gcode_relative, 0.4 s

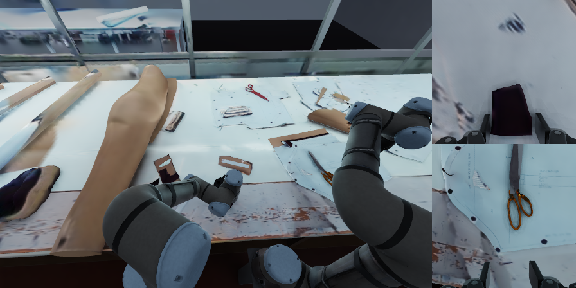R 372 -721 302, 0 0 -100, 21 -98 0, 45. L 298 -104 10, 1 0 -100, 76 -65 1, 52. Camera -57 -1 961, 64 -4 -77, -6 -100 1

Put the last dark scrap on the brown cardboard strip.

T2 G91 G1 X-0.6 Y2.8 Z18.5 A0.0 B0.2 C0.5 S41.4
